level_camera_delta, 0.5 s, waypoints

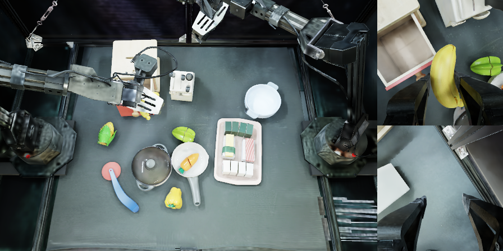R 58 757 658, -20 97 16, 58 -1 82, 48. L -119 750 399, 19 90 40, 91 -1 -42, 30. Camera 900, 1 92 40, 100 -1 0

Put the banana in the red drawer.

R502500502500500500499 L447488568449447510490
